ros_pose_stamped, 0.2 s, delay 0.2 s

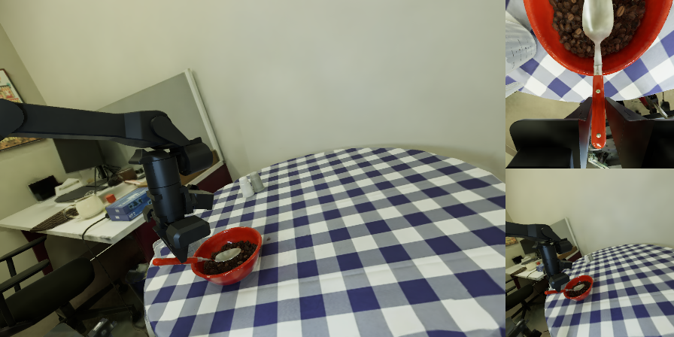R 386 -61 111, -16 13 -98, -46 -89 -4, 13. Camera 107 -428 362, 83 46 -30, 37 -88 -31
pose: {position: {x: 0.3858, y: -0.0608, z: 0.1112}, orientation: {x: -0.967, y: 0.235, z: 0.092, w: 0.043}}
gripper: {position: 0.0127}

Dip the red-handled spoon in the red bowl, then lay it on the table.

pose: {position: {x: 0.3869, y: -0.0612, z: 0.0991}, orientation: {x: -0.966, y: 0.233, z: 0.097, w: 0.046}}
gripper: {position: 0.0000}
